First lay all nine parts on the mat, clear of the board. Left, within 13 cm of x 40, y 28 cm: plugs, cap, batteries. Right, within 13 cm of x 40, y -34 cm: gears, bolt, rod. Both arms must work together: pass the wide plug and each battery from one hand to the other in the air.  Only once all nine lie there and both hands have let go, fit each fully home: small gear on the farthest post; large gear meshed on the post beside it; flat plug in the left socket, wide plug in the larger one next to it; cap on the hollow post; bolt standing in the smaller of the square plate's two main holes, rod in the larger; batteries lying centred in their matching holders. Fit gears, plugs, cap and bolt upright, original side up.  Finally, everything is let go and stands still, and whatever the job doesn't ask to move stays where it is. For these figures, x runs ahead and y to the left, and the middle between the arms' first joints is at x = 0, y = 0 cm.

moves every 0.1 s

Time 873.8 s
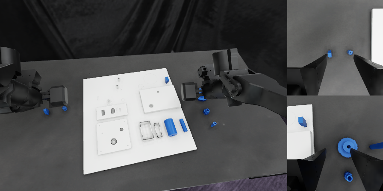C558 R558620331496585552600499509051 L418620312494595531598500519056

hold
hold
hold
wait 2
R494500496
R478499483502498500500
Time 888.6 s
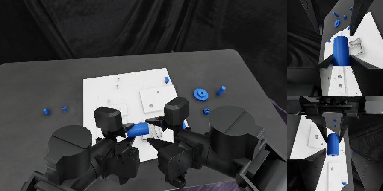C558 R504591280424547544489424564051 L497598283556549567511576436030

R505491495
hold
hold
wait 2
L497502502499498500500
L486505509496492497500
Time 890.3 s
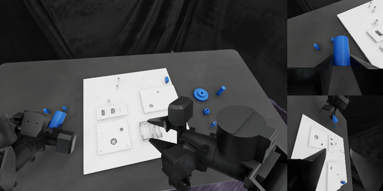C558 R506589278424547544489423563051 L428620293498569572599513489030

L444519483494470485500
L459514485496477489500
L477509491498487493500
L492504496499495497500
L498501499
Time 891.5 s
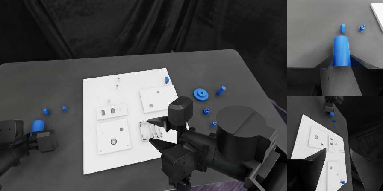C558 R506589278424547544489423563051 L413627288489574566599500517030

L501508499
L500508499
L500507500
L500505500
L500503500499500500522
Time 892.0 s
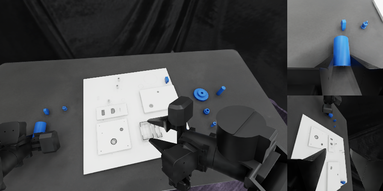C558 R506589278424547544489423563051 L413631288489575566599500517034

L501501499499500500522
L500501499500500500514
hold
hold
hold
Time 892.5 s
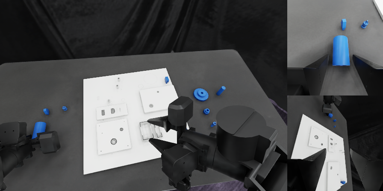C558 R506589278424547544489423563051 L413631288489575566599500517051

hold
L500485500
L500470500
L513464505501507503486
L526468509502515507486
L520482506502511505500
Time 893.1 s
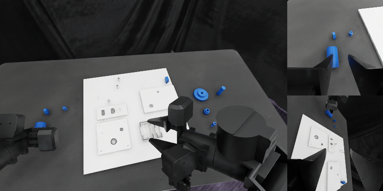C558 R506589278424547544489423563051 L419619290493574567600505505035

L506493502501504502500
hold
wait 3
R500501501499501500500
R502503503497503501500
R505508506493507502500
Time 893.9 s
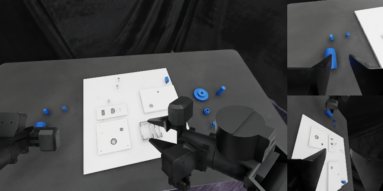C558 R506589279424547544490424564051 L420618290493573568600505504036

R508512510490511502500
R510516512487514503500
R513519514485517504500
R516521515484521505500
R519523515483523505500
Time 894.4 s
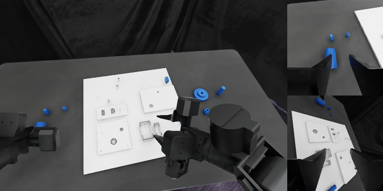C558 R512598285435555553517443580051 L420618290493573568600505504036

R521525515483525506500
R522527515483526508500
R524527514483527508500
R525525513484528509500
R526525512485529509500
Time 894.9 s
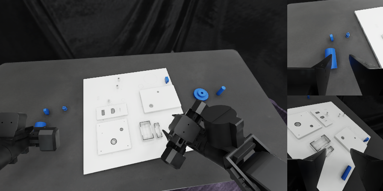C558 R523610292454564561560471575051 L420618290493573568600505504036

R527524510486529509500
R526522508488527508500
R525521506490526508500
R523519505491524508500
R521516504493522507500
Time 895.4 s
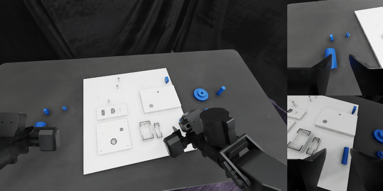C558 R536620296474571565590493543051 L420618290493573568600505504036

R519514503494519506500
R515512501496516504500
R512508501497512503500
R507505500498507502500
R503502500
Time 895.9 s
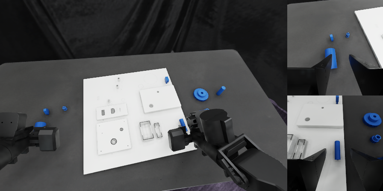C558 R542624297484574566597500523051 L420618290493573568600505504036

hold
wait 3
R500506500500500500481
R499512500500500500481
R499511499500500500493
R499508500500500500509
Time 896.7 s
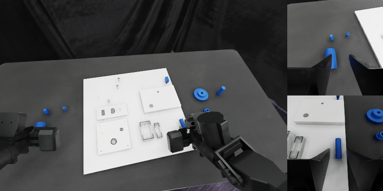C558 R541628297484574565597500524034 L420618290493573568600505504036

R500508500
R501507500
R500504500
R500502500500500500475
R500501500500500500475
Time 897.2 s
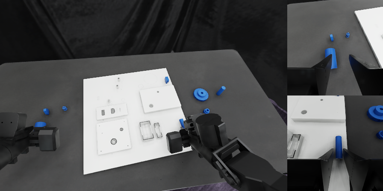C558 R541630297484574565597500524020 L420618290493573568600505504036

R500500500500500500488
hold
hold
hold
R500493500500500500504
R500487500
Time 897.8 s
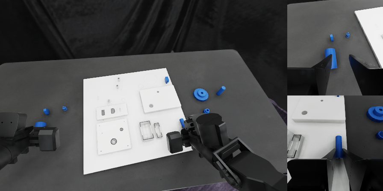C558 R541629297484574565597500524011 L420618290493573568600505504036

R493478501502493498500
R485473500504485495500
R488482500503488496500
R497494500501496498500
hold
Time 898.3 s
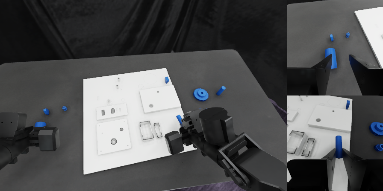C558 R537621297478573565593496537011 L420618290493573568600505504036

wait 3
R499499500501499500500
R495497499502495499500
R490495499503490497500
R485492499505485495500
R479489497507480494500
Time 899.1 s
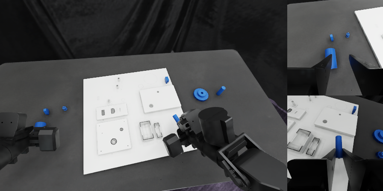C558 R533619296472571565586489550011 L420618290493573568600505504036

R476487496509476492500
R473486495511473491500
R471484493513472491500
R470482492515471491500
R470481490516470491500
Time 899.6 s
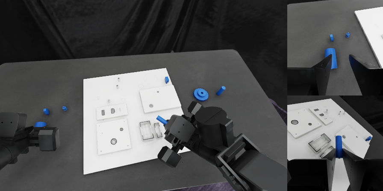C558 R519612293451563560551465578011 L420618290493573568600505504036

R471480489518470491500
R472480488519472492500
R474480487519473493500
R476482486519475493500
R479484487518478494500
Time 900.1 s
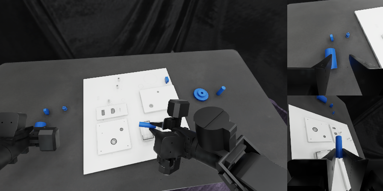C558 R507603286432553550507436576011 L420618290493573568600505504036

R482485488516481495500
R485487489513484497500
R489490491510488498500
R494494495506494499500
R498497498503498500500
